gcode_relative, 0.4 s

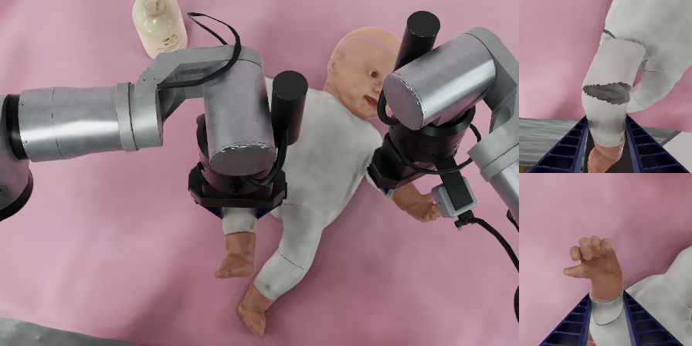R 368 -168 104, -30 -11 -95, -61 78 10, 40. L 278 48 137, -23 -3 -97, 18 -98 -1, 46. Camera 191 2 1034, 16 3 -99, 20 -98 0

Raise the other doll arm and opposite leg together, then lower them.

T1 G91 G1 X-4.1 Y-9.1 Z-7.5 A3.7 B-4.6 C3.8 S28.6
T2 G91 G1 X-11.0 Y2.8 Z-7.7 A-0.3 B-3.0 C-1.9 S30.4
